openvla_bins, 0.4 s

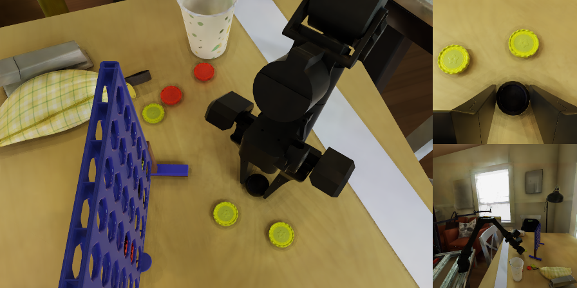R 55 52 554, -31 78 54, -82 -51 27, 31. Camera 532, 0 -46 -89

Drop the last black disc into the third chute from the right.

128 125 122 128 128 128 72
